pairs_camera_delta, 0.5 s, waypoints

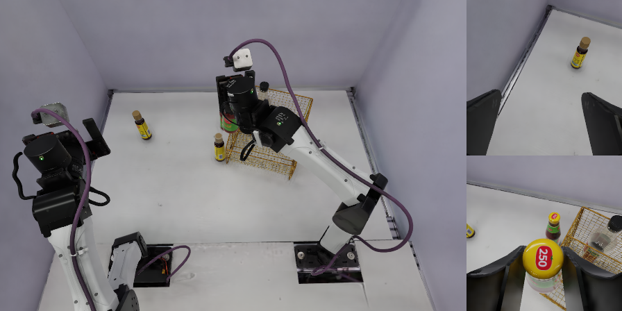R -6 -176 744, -25 -68 68, 97 -22 14, 34. L -394 -37 690, -36 -62 69, 93 -32 19, 84. Camera 950, 0 -51 -86

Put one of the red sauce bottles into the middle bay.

R: position x=+84 y=-11 z=+36 rotation rx=-2.6 ry=+11.8 rz=+14.7 grip=-34 | L: position x=+0 y=+0 z=+0 rotation rx=-0.1 ry=-0.1 rz=+0.1
